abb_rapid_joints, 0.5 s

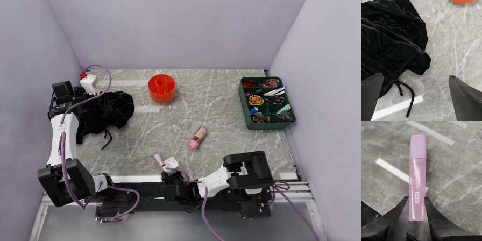R joints 95 104 36 29 56 32, 91 56 43, 78 51 -36, 55 -84 2, 21. L joints 18 73 62 -35 33 20, 332 335 217, 73 -33 -60, -32 -94 12, 86. Camera -175 11 956, 50 -2 -86, -1 -100 2
T_ROB_R: MoveAbsJ [94.9,104.0,35.7,29.1,56.5,32.3], vmax, fine, tool0;
T_ROB_R: g_MoveTo 21.5;
T_ROB_L: MoveAbsJ [18.2,72.7,62.1,-35.4,33.4,20.2], vmax, fine, tool0;
T_ROB_L: g_MoveTo 86.2;

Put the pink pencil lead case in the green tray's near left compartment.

T_ROB_R: MoveAbsJ [95.0,98.4,39.1,20.7,56.7,32.7], vmax, fine, tool0;
T_ROB_R: g_MoveTo 0.0;
